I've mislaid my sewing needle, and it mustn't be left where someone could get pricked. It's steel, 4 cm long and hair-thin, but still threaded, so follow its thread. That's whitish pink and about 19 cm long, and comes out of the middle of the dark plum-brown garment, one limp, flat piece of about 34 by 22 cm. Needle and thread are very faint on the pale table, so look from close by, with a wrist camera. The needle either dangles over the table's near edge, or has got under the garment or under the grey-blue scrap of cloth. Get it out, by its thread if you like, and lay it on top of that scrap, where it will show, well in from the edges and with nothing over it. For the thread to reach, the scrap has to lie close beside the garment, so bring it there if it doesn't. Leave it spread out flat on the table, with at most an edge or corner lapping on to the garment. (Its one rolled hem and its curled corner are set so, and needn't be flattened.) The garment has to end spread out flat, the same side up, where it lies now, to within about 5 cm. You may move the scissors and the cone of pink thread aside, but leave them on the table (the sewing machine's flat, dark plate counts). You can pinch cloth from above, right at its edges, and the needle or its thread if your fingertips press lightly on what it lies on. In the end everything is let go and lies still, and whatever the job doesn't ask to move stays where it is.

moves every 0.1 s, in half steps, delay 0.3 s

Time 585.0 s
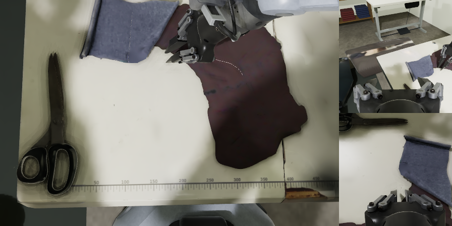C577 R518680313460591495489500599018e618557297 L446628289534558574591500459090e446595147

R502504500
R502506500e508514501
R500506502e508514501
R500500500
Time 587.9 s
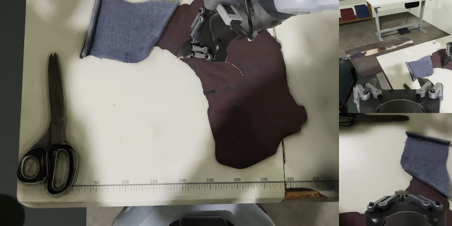C577 R524677313460592495488500599001e623554296 L446628289534558574591500459090e446595147

R515428487502492498500
R509426487500492498500e501436470
R503438492502492498500e494442474
R506452496502494498500
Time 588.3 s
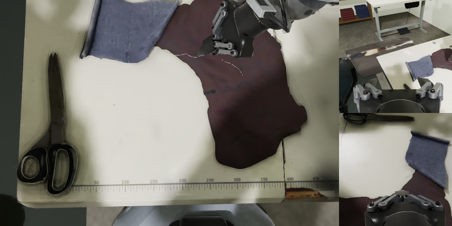C577 R531667310463592493483500598001e628546291 L446628289534558574591500459090e446595147

R503476494
R502490498
hold
hold
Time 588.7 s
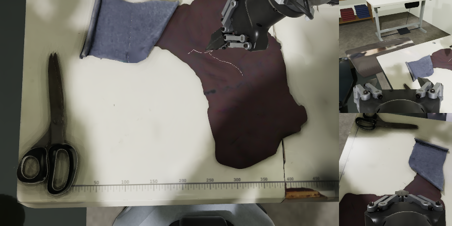C577 R532656309464593492478500598001e629537287 L446628289534558574591500459090e446595147

hold
hold
hold
hold
